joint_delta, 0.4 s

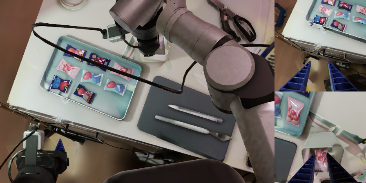R joints -87 -15 85 -33 -88 74 -136, 474 -93 67, -1 -5 -100, 100 -9 -1, 29. L joints -7 73 -66 -143 -19 64 5, 240 220 74, 63 -11 -77, -17 -99 0, 43. Camera 163 -2 1009, 18 -3 -98, -16 -99 0

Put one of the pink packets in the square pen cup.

R513538497572502488467515 L500500500500500500500499
